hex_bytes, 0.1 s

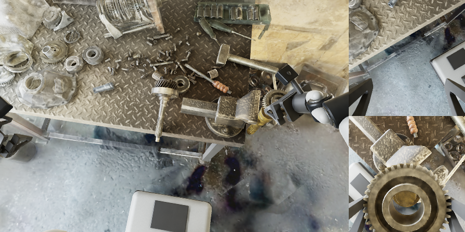R 322 724 306, -28 90 35, 82 3 58, 90. L -456 712 218, 32 86 40, 77 1 -63, 88. Camera 1000, 0 94 34, 100 0 0

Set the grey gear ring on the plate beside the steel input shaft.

7FA8027FD80080080071E800800800800800800000
